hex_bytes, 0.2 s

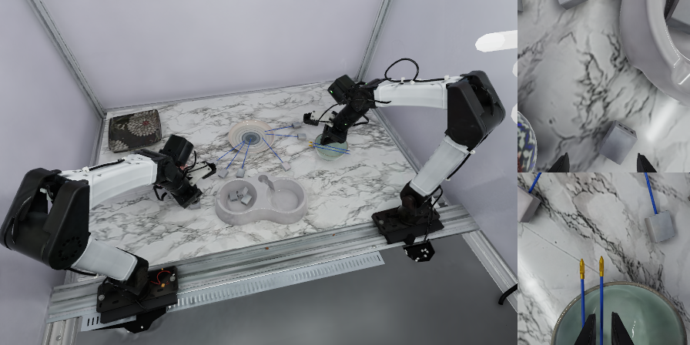R 227 681 653, -35 93 13, 29 -3 96, 12. L -204 712 451, 14 95 27, 65 11 -75, 49. Camera 768, 0 80 60, 100 0 0

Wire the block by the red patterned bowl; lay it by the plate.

800800800800800800E018007F18037B17DD9A578D
